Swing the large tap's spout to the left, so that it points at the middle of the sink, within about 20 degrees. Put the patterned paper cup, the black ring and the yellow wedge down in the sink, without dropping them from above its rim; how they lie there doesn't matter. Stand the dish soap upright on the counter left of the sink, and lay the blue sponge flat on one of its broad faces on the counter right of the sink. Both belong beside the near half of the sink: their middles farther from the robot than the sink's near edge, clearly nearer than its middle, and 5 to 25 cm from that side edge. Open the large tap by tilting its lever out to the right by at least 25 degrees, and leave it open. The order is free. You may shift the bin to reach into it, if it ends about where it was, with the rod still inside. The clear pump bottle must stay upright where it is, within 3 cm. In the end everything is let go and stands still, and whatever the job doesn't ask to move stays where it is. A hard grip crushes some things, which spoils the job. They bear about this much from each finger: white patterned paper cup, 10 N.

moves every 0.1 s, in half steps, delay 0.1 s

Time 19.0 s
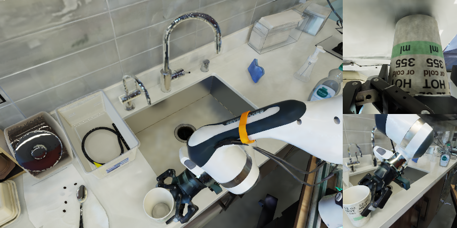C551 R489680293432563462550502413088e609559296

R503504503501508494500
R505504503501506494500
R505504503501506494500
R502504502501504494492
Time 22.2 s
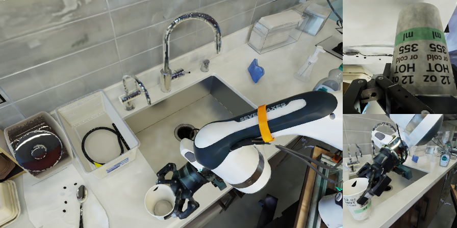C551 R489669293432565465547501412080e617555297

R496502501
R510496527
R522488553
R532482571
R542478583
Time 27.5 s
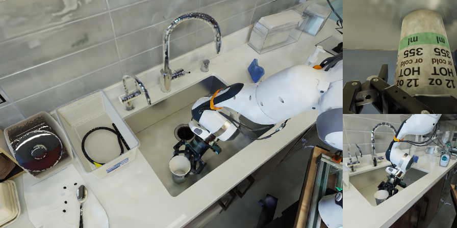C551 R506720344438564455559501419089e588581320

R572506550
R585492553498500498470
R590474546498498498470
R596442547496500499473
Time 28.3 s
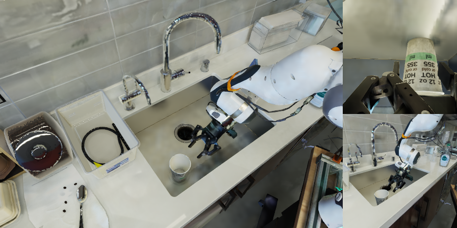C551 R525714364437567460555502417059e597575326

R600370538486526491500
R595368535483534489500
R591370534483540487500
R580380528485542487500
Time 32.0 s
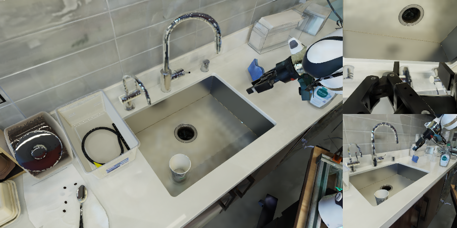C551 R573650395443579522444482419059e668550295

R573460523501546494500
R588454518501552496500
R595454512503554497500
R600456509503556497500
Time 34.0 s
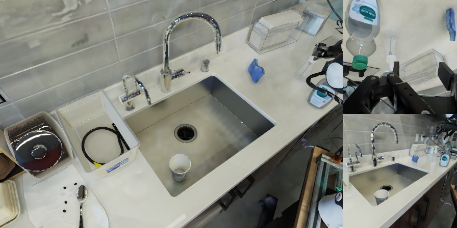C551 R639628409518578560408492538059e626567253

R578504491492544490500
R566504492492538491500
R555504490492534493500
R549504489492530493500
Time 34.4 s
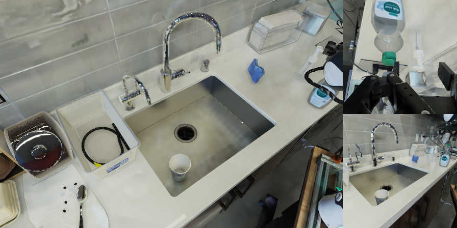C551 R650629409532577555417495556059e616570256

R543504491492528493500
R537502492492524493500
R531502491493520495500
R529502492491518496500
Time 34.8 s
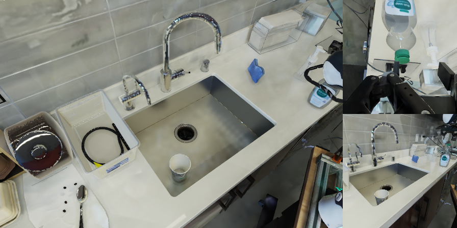C551 R655629408539577551424496565059e611571259

R528502490491518496500
R529502492491518496500
R525502493491516496500
R519502492491514496500
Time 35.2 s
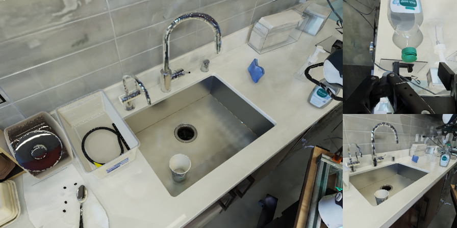C551 R658629408542577548428497569059e609571261

R513502493491510498500
R509502494493508497500
R509502492493508497500
R509502492493508497500
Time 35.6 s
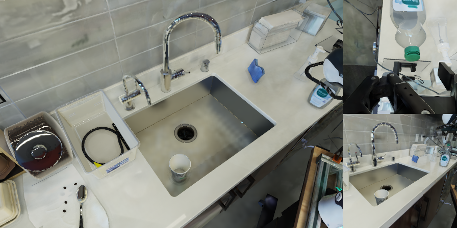C551 R659629408544577547429497571059e608571262

R507500494493506497500
R505500497495504497500
hold
hold
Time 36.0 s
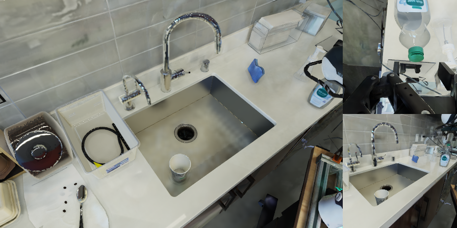C551 R660629407546578543432500573059e606572263

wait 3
R510522518
R522542536
R532560553502500498500
R537568558
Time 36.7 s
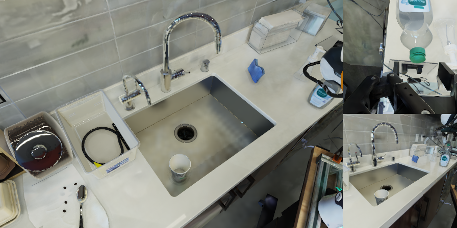C551 R662631408547577542432502574059e605571266

R536570554
R525558542
R517544533503496505500
R507530525503496505500
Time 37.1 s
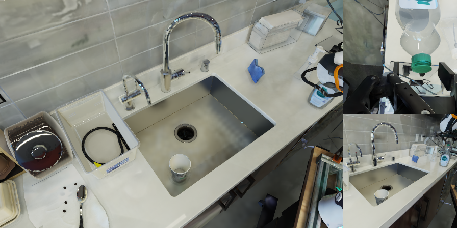C551 R667640414549577541433503574059e604566277

R502520520505496503500
R499512515
R499506513
R498504511
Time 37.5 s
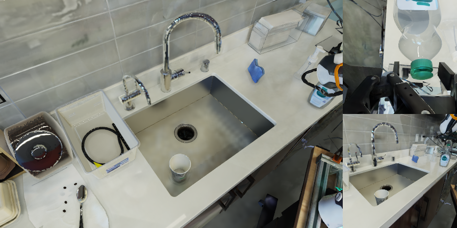C551 R668642416548578541433502574059e606564280

R500504510
R500504510504498501460
R502508508502498502460
R503508503502498502460
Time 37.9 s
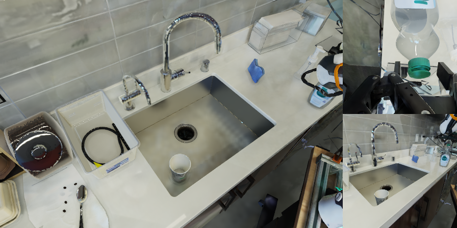C551 R668642417547577542432501574051e606564280

R502506502500500500460
R502504500500500500465
R502504498500500500471
R502474498500500500471
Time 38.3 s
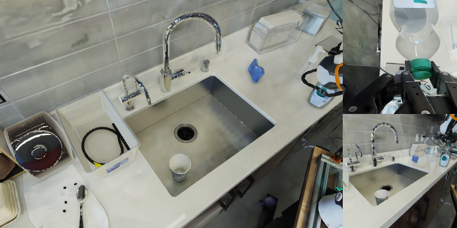C551 R668643418547577543432500573030e606563281

R502446498500500500471
R500446498
R497450497
R493460497
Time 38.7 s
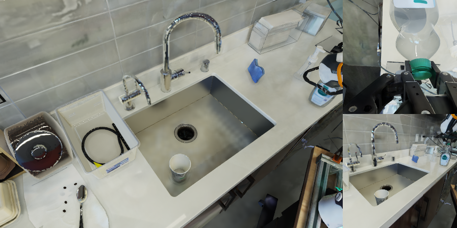C551 R669640418547577544433499574030e607563281

R493468495
R495470495
R495472495
R495474497
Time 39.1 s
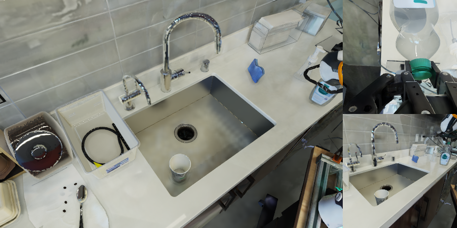C551 R669639418547577544433499574030e607564280

R496482499
R498492498
hold
R502504500
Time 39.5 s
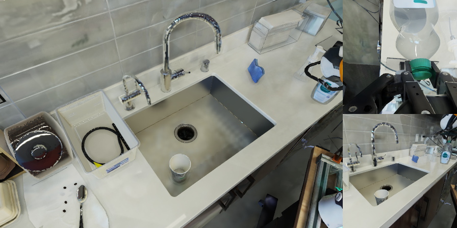C551 R668635417547577543432501573030e606564278

R502506500
R500504500
R500504500
R500504500
R500504500
R500504500
R500504500
R500504500
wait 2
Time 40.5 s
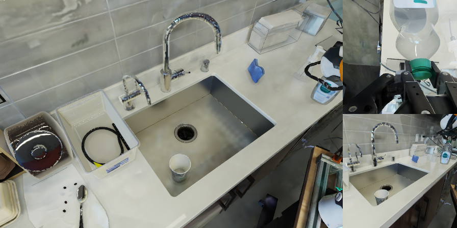C551 R668636417547577543432500573030e607564278

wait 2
R474492491500490500490
R447482481500482500490
R424474471500474500490
R412472460502470498490
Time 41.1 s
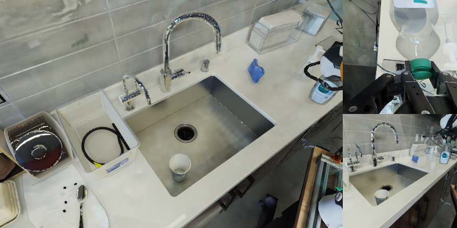C551 R664635417544578545428500570030e608564275

R409472450502470498490
R413474447502470498490
R416478444502470498490
R417480446502470498490
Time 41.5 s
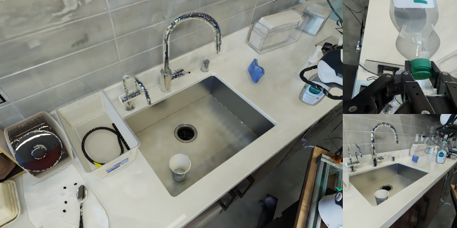C551 R650632412535578552418500557030e613567263

R419482448502470498490
R419482448502470498490
R419484448502470498490
R420484450502470498490
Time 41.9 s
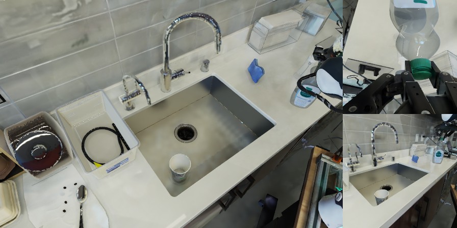C551 R636630406527578557410500543030e620571251

R419486448502468498490
R419486448502468498490
R422488449502468500490
R422490449502468500490
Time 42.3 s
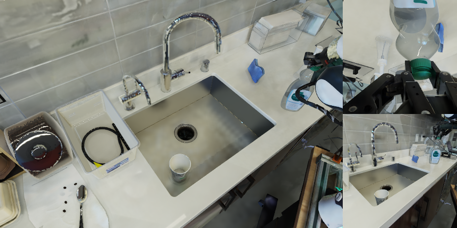C551 R623628399517578561404500527030e629575243

R422490449502468500490
R422490449502468500490
R420492450502466500490
R420492450500466500490
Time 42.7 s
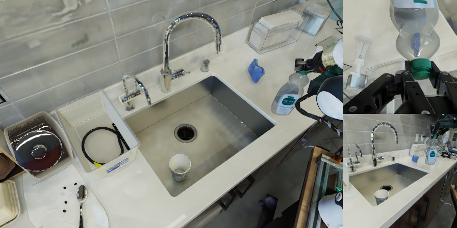C551 R609627392506577563400500509030e638578238

R422494449500466500490
R422494449500466500490
R422496449500464500490
R422496449500464500490
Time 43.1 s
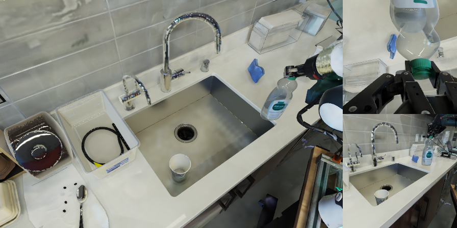C551 R596626385495577563400500491030e648578236

R420498450502464500490
R418500450502462500490
R416500453502462502490
R413502455502462502490
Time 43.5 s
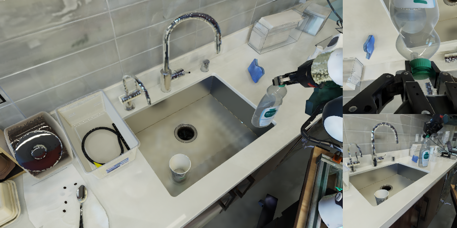C551 R584626377484578561404501472030e657578237

R413504457500462502490
R411504458500464502490
R409504456500464502490
R407500457501466504490
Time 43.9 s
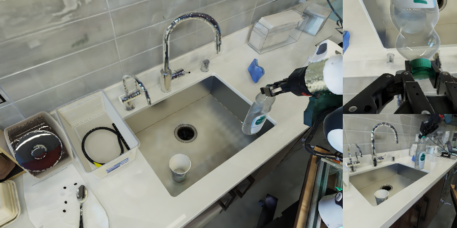C551 R571627368472578556412502453030e665575241

R404498453501466504490
R400496454501466504490
R400496452498468502490
R398498452498468502490
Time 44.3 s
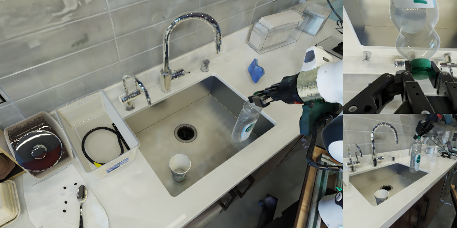C551 R561628361463577552420501440030e668571246

R395498451498468502490
R395498451500468502490
R395500449500470502490
R395500449500470502490
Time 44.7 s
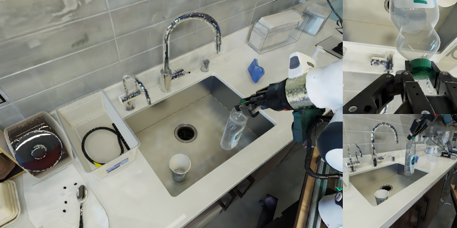C551 R547628353455578544432502427030e668564254

R395500447498470502490
R395498447499470504490
R392498445499470504490
R392498445499470504490
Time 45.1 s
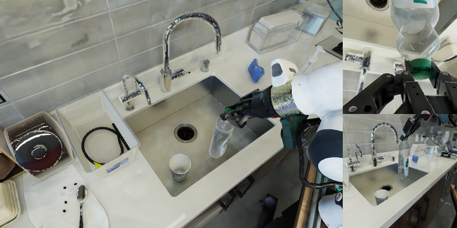C551 R537629346450578538441502419030e666560261

R392500443498470502490
R392500443498470502490
R392498443499470504490
R392498443499472504490
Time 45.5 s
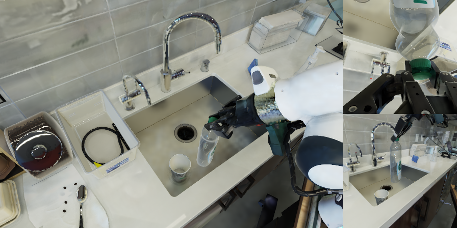C551 R524630338445578530454502411030e661555269

R391498442499472504490
R393498441499472504490e435474579
R391498442499470504490e434478582
R391500442498470502490
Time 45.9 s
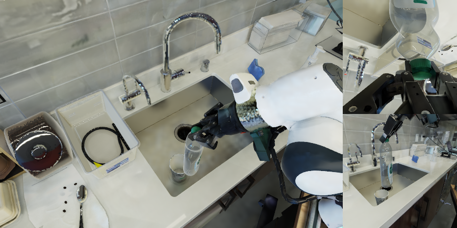C551 R512631329441578522466501406030e654551277

R392500443498470502490
R389500442499470504490
R389502440499468504490
R390502438499468504490
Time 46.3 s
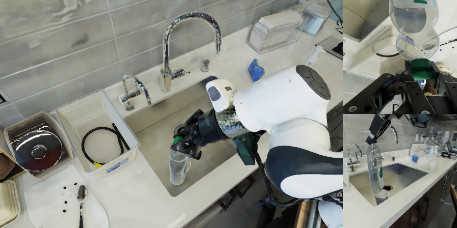C551 R500632322439578513480501402030e645550286

R390502436499468504490
R390502436499468504490
R390504436499468504490
R390508438497466505490
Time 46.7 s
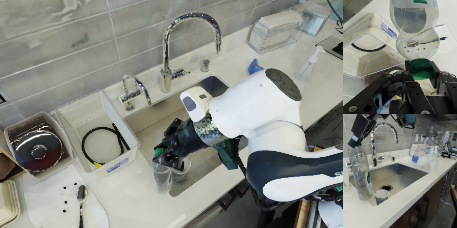C551 R488633314438579504495502400030e636550295

R398512442497468505490
R407512448497470505490
R418512452497474505490
R436504461497480505490
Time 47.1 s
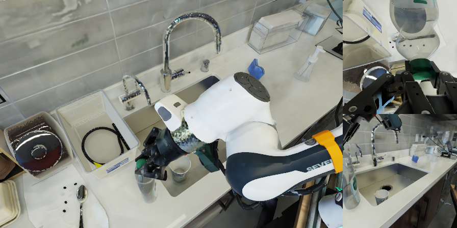C551 R476637307438579494511501401030e625552306

R454508469497486505490
R468510476499492504490
R475512479499494504490
R479512480499496506490
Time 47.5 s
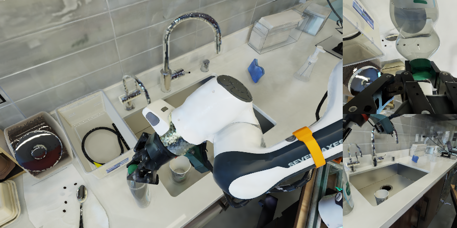C551 R473640305439579490516500401030e621555310

R480508482499496506490
R482506483501498506490
R484508485
R484508485
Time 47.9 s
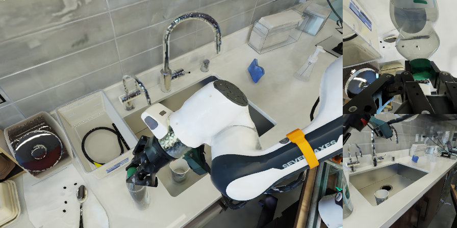C551 R472643305439578489517500401030e619556312

R487506486
R489500486499500504531
R491500486498500502531
R491500486498500502531
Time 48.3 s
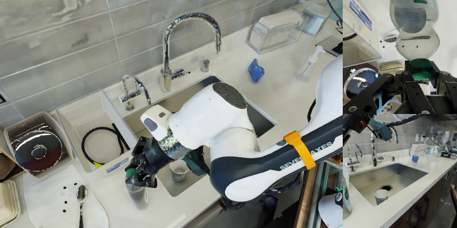C551 R471643305438578489518501402034e618556312

R491500486498500502523
R491500486498500502513
R491502486
R493502487
